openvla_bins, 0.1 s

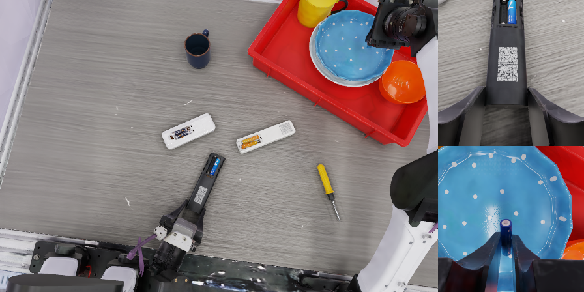R 359 -256 707, 6 -43 90, 99 10 -2, 9. L -60 148 723, 40 -83 40, 91 40 -9, 40. Camera 756, 0 -22 -98

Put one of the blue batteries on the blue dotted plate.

128 128 136 128 128 128 0 128 128 128 128 128 128 75
